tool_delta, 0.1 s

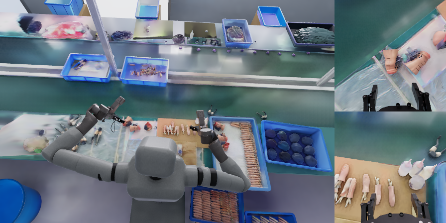R 246 1221 566, -6 79 61, 99 -1 10, 69. L -318 1208 612, 24 93 29, 79 -2 -61, 69. Camera 1328, 2 87 49, 100 -2 0

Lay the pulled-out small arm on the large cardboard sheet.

R500499500500500501501 L500500500500500500501
